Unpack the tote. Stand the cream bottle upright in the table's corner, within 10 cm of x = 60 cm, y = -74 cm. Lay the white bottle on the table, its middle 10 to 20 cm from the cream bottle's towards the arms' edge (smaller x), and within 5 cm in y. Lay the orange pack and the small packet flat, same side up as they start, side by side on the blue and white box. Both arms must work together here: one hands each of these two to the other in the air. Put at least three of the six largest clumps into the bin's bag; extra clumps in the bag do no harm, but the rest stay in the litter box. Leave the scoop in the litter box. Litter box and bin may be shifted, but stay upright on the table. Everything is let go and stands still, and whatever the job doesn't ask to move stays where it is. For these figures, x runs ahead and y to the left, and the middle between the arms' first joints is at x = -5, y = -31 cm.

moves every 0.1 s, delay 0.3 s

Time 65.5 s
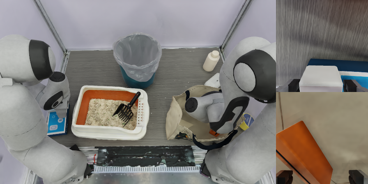C560 R602731338564577504455533583076e582579313 L384730361473596496518501402056e417582321

hold
R500501501
R500502501
hold
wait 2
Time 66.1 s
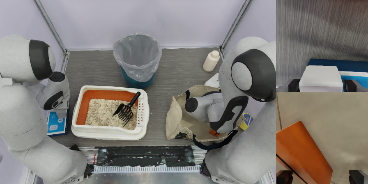C560 R602732338564577504455533583077e581580314 L384730361473596496518501402056e417582321

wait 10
R495501500499500502500
R490500499498500504500
R484501499496499507500
R478501499495499509500
R473500498494498511500
R469500498494498513500
R466500497495497513500
